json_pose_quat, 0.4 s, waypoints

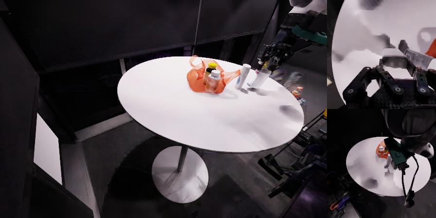R 537 -220 104, 5 20 -98, 52 83 20, 60. Camera 294 520 332, 65 -44 -62, -54 -84 3
{"arm": {"position": [0.537, -0.220, 0.104], "rotation": [0.002, -0.269, -0.957, -0.103], "gripper": 0.060}}

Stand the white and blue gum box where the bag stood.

{"arm": {"position": [0.496, -0.164, 0.108], "rotation": [-0.020, -0.235, -0.958, -0.164], "gripper": 0.020}}
